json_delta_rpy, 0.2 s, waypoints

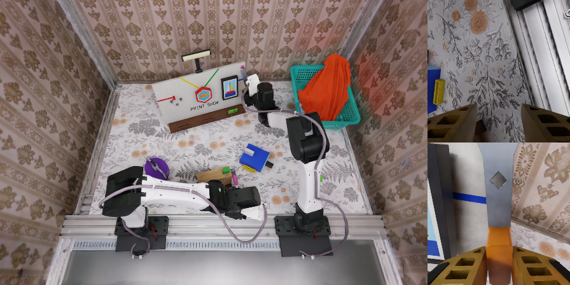R 584 -131 123, 90 28 -34, 36 -92 17, 18. L 64 -89 92, 21 -44 -87, -90 26 -35, 38. Camera -165 4 949, 49 2 -87, 0 -100 -3

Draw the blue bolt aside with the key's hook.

{"right": {"position": {"x": 0.1, "y": 0.0, "z": 0.3}, "grip": 0.04}, "left": {"position": {"x": 0.1, "y": 0.0, "z": 0.1}}}
